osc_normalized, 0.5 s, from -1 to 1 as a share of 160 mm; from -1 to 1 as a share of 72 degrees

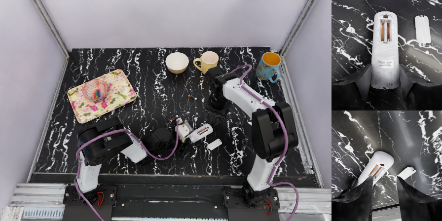R 302 -178 79, 12 -4 -99, -45 -89 -2, 40. L 239 -80 20, 49 -80 -35, -85 -52 0, 46. Camera -160 -26 952, 50 5 -87, 3 -100 -4

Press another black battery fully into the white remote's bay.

[0.382, 0.161, 0.000, 0.006, -0.032, 0.437, 0.06, 0.000, 0.000, 0.000, 0.000, 0.000, 0.000, 0.31]
